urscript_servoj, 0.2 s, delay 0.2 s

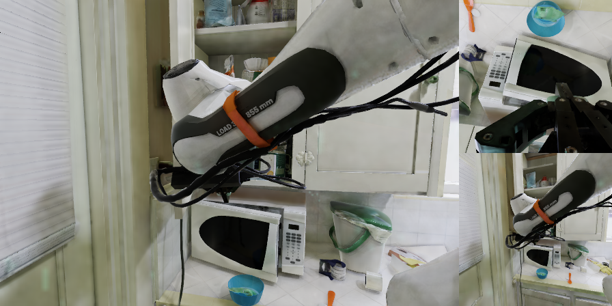R joints -26 -35 46 -135 -13 123 66, 470 100 388, 35 -48 -81, 70 71 -12, 0. Camera -64 418 568, 85 -52 -11, -52 -85 1
servoj([-0.4505, -0.6031, 0.7995, -2.3514, -0.2266, 2.1479, 1.1438])
rq_move(254)

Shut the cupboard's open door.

servoj([-0.4476, -0.5693, 0.9210, -2.2781, -0.1957, 2.0647, 1.2581])
rq_move(255)
